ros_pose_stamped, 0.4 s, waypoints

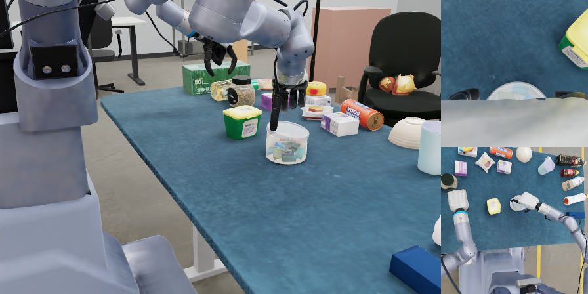R 460 -38 94, -38 20 -90, 49 87 -2, 94, tips -25 75 136, -35 157 141, -32 79 89, -45 82 71, -59 81 57. L 452 281 144, 5 -31 -95, 98 21 -2, 53, tips -2 89 127, 14 134 146, 18 81 91, 33 83 75, 50 82 65. Camera -15 -868 413, 35 86 -38, 93 -38 0
right_pose: {position: {x: 0.4600, y: -0.0383, z: 0.0938}, orientation: {x: -0.250, y: -0.942, z: -0.049, w: 0.217}}
right_gripper: {position: 0.0939}
right_thumb: {thumb_x: -0.0245, thumb_y: 0.0750, thumb_z: 0.1357}
right_index: {index_x: -0.0354, index_y: 0.1567, index_z: 0.1406}
right_middle: {middle_x: -0.0324, middle_y: 0.0794, middle_z: 0.0894}
right_ring: {ring_x: -0.0450, ring_y: 0.0817, ring_z: 0.0711}
right_little: {little_x: -0.0595, little_y: 0.0811, little_z: 0.0569}
left_pose: {position: {x: 0.4515, y: 0.2808, z: 0.1440}, orientation: {x: 0.618, y: 0.770, z: -0.106, w: 0.119}}
left_gripper: {position: 0.0529}
left_thumb: {thumb_x: -0.0024, thumb_y: 0.0892, thumb_z: 0.1267}
left_index: {index_x: 0.0135, index_y: 0.1338, index_z: 0.1459}
left_middle: {middle_x: 0.0177, middle_y: 0.0808, middle_z: 0.0908}
left_ring: {ring_x: 0.0327, ring_y: 0.0828, ring_z: 0.0751}
left_little: {little_x: 0.0496, little_y: 0.0816, little_z: 0.0650}

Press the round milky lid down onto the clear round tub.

right_pose: {position: {x: 0.4601, y: -0.0400, z: 0.0979}, orientation: {x: -0.247, y: -0.945, z: -0.046, w: 0.211}}
right_gripper: {position: 0.0954}
right_thumb: {thumb_x: -0.0245, thumb_y: 0.0751, thumb_z: 0.1356}
right_index: {index_x: -0.0355, index_y: 0.1565, index_z: 0.1406}
left_pose: {position: {x: 0.4515, y: 0.2807, z: 0.1441}, orientation: {x: 0.614, y: 0.774, z: -0.101, w: 0.118}}
left_gripper: {position: 0.0569}
left_thumb: {thumb_x: -0.0025, thumb_y: 0.0893, thumb_z: 0.1266}
left_index: {index_x: 0.0135, index_y: 0.1336, index_z: 0.1459}
left_middle: {middle_x: 0.0177, middle_y: 0.0808, middle_z: 0.0907}
